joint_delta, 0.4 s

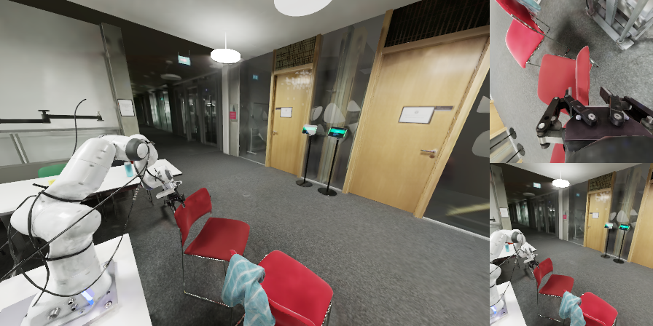R joints 37 42 7 -103 -38 128 23, 482 353 746, 16 -41 -90, -71 58 -39, 69. Camera 160 -710 1439, 64 70 -30, 74 -67 2

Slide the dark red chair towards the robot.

R496506490480485532511501
